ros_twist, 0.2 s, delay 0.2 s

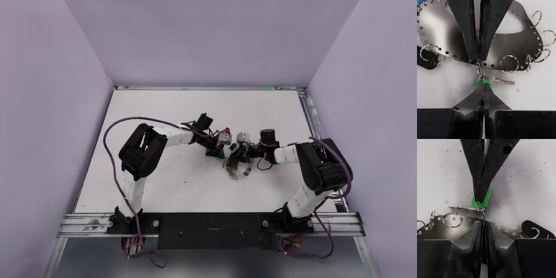R 288 -105 38, 14 92 -36, 99 -16 -2, 2. L 290 -61 36, -24 -81 -53, -97 20 14, 2. Camera -110 11 854, 52 -1 -86, -1 -100 0

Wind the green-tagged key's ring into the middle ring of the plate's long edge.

right_twist: {linear: {x: 0.001, y: 0.000, z: 0.002}, angular: {x: 0.00, y: 0.00, z: 0.00}}
right_gripper: {position: 0.000}
left_twist: {linear: {x: 0.005, y: 0.004, z: -0.001}, angular: {x: 0.00, y: 0.00, z: 0.00}}
left_gripper: {position: 0.000}
